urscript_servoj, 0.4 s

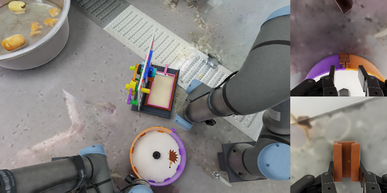R joints -37 -127 -133 -189 -90 293, 241 -279 12, 0 0 -100, -87 -49 0, 37. L joints -166 -86 -153 -31 90 -217, -59 85 146, 0 0 -100, 64 77 0, 38. Camera 43 84 973, 34 -6 -94, -8 -100 3
servoj([-0.6453, -2.2229, -2.3212, -3.3071, -1.5640, 5.1063]) # right
rq_move(148) # right
servoj([-2.8898, -1.4984, -2.6781, -0.5357, 1.5700, -3.7828]) # left
rq_move(144) # left

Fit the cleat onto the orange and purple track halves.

servoj([-0.6454, -2.1471, -2.3283, -3.3750, -1.5641, 5.1066]) # right
rq_move(255) # right
rq_move(146) # left
